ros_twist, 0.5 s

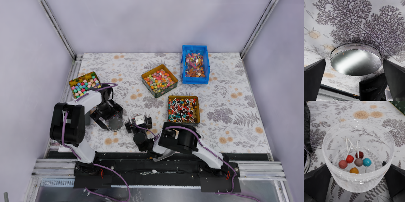R 266 107 17, 96 27 -8, 27 -96 1, 84. L 247 240 19, -3 1 -100, 75 -66 -2, 98. Camera -157 3 960, 50 2 -87, 1 -100 -2

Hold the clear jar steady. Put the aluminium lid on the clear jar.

right_twist: {linear: {x: 0.000, y: 0.000, z: 0.000}, angular: {x: 0.00, y: 0.00, z: 0.00}}
right_gripper: {position: 0.070}
left_twist: {linear: {x: 0.001, y: 0.001, z: 0.000}, angular: {x: 0.01, y: -0.01, z: 0.01}}
left_gripper: {position: 0.074}
